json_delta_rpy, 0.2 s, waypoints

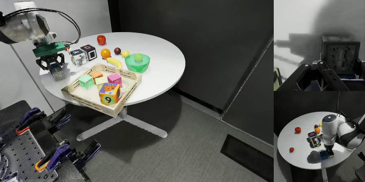R 400 371 38, 0 0 -100, -98 20 0, 48. Camera 206 -426 480, 55 50 -67, 66 -75 -2

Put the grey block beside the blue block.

{"arm": {"position": {"x": -0.2, "y": -0.4, "z": -0.1}, "rotation": {"roll": -0.2, "pitch": 0.0, "yaw": 0.0}, "grip": 0.09}}
